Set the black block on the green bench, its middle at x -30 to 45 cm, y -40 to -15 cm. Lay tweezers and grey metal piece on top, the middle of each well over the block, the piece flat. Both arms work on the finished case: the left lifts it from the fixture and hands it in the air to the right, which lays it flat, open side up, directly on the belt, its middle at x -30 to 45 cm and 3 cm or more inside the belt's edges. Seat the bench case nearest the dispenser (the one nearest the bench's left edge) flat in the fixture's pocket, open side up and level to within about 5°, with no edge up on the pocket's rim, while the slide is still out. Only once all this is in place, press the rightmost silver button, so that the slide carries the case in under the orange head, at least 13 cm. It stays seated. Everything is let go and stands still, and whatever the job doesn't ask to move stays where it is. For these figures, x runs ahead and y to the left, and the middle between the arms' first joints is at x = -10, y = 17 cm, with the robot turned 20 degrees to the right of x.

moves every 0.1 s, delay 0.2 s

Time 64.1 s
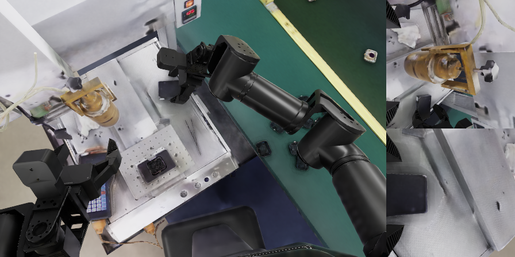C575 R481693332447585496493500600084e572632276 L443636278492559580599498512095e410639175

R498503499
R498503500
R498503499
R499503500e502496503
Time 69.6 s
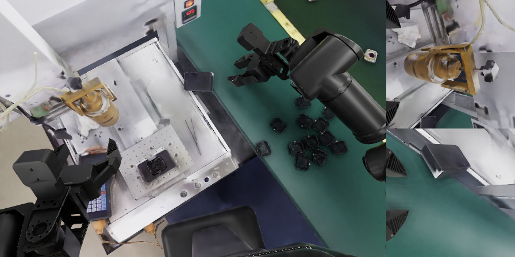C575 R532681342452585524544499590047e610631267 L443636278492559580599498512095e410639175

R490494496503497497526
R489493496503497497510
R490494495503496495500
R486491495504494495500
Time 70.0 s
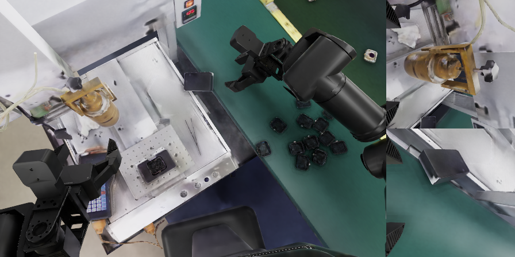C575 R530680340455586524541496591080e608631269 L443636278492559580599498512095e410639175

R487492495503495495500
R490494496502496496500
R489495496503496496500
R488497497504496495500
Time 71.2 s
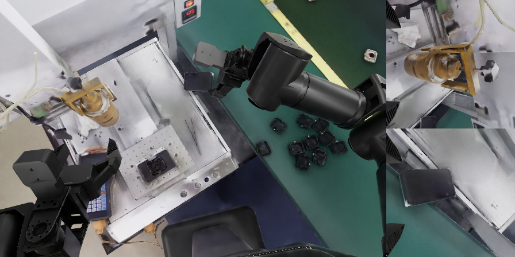C575 R515678335470591527522479595082e597623279 L443636278492559580599498512095e410639175

R494500500502498498500
R494500500501498498500e494491505
R493501500502498497500e491489506
R491499502503498497500
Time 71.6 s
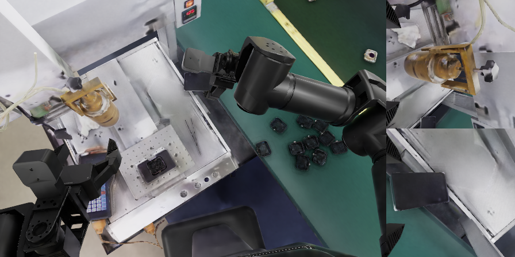C575 R512680335473592528517476596082e592621281 L443636278492559580599498512095e410639175

R492501500502498497500
R494501501502498497500
R495500501501498497500
R495499501501498498500
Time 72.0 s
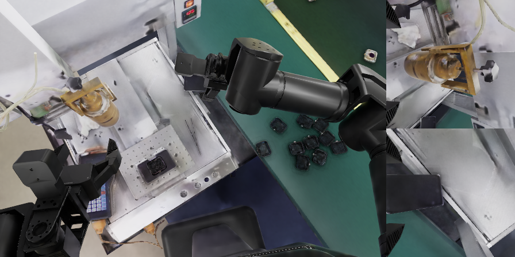C575 R508680335477593530513473595082e589618282 L443636278492559580599498512095e410639175

R495499501502498499500
R495500500501499499500
R495500500501499498500
R497499501
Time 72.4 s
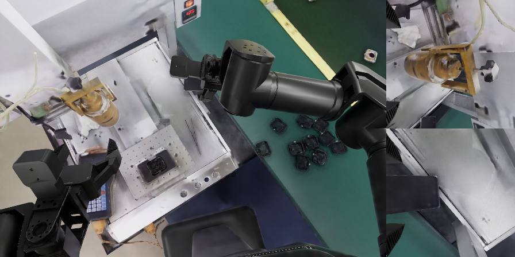C575 R507681335478593530510471595082e586617283 L443636278492559580599498512095e410639175

R498499501
R497499501501499499500e498491503
R497499501e497490504
R497497503
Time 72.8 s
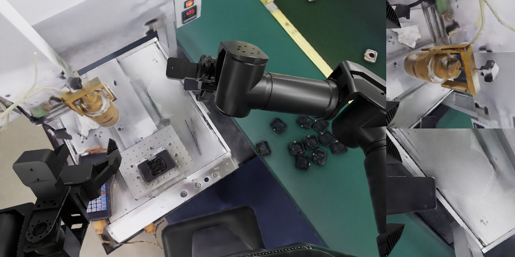C575 R505681334480593530508471595082e584616284 L443636278492559580599498512095e410639175

R497499502501499499500
R497500501
R497499501501499499500
R497499501
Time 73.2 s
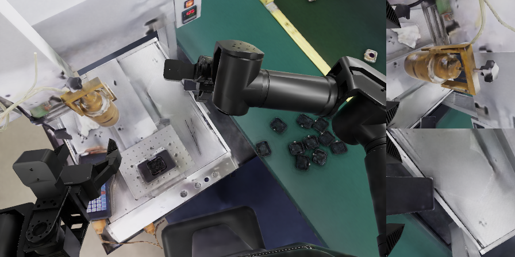C575 R504681334481593531506469595082e583614285 L443636278492559580599498512095e410639175

R496499500501499499500
R498499501e497491503
R497499500501499499500e497490503
R498497504
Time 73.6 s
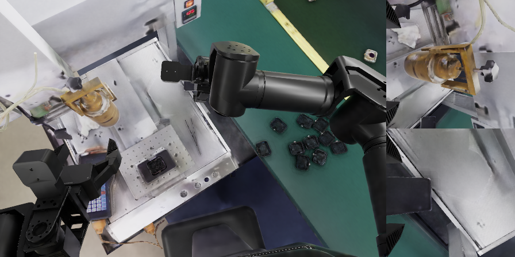C575 R503682334482593531505469595082e581613285 L443636278492559580599498512095e410639175

R498499501
hold
R499499501
R499499501
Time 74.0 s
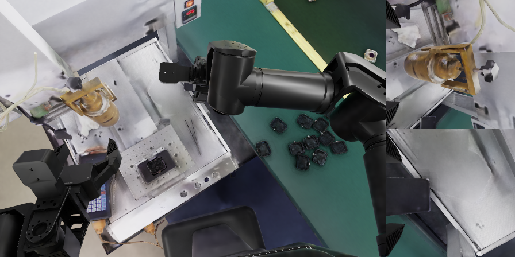C575 R502682334483593532504468595082e580611286 L443636278492559580599498512095e410639175

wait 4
R500503502
R501506503
R502507503
R502508502
R502508503
R501508502e500496501
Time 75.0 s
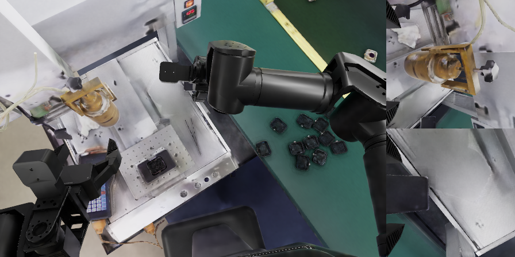C575 R502683335482593533504468595082e580611286 L443636278492559580599498512095e410639175

R501507501e500495502
R501503503
R500504502
R499505501
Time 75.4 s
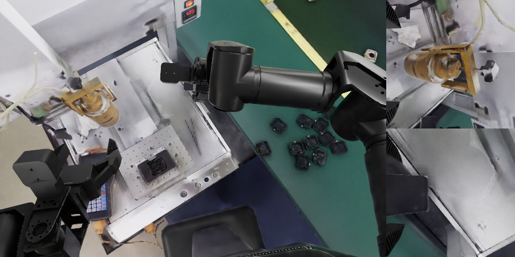C575 R502686336482593532504468595082e580611286 L443636278492559580599498512095e410639175

R500505501
R500505500
R500504500
R500503500e500495502
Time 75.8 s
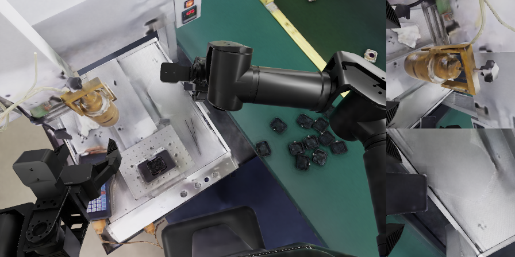C575 R502687337482593533504468595082e580611286 L443636278492559580599498512095e410639175

R500504500e500494502
R501502503
R500503501
R500503500
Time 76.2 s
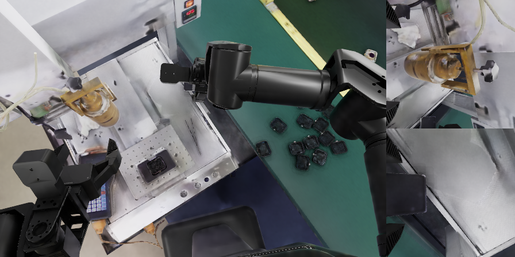C575 R502689337482593533504468595082e579610286 L443636278492559580599498512095e410639175

R500503500
R500504501
R500504500
R500504499e499495501
